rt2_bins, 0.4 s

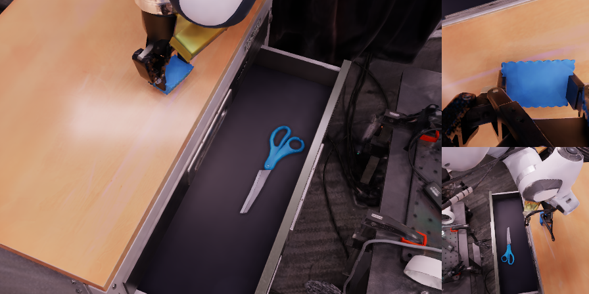R 600 44 33, 2 -1 -100, 31 95 -1, 52. Camera 313 591 713, 19 -53 -83, -94 -34 0

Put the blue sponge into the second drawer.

0 128 128 132 128 128 127 221
